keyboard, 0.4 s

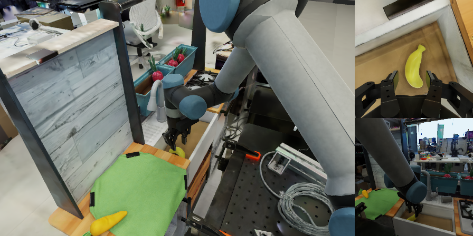R 6 696 678, 7 99 -9, -76 0 -65, 47. Camera 663, 0 63 77, 100 0 0

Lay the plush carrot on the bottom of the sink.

> a25 r63 s33 i1 q9 j1 x1
